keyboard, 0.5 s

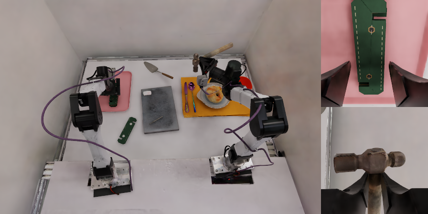R 193 681 652, -80 6 60, -1 -100 8, 19. L -311 913 609, -1 87 50, 100 0 3, 66. Camera 954, -2 87 49, 100 2 0

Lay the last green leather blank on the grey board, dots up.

R> x19 L> d16 r33 s38 e3 x1
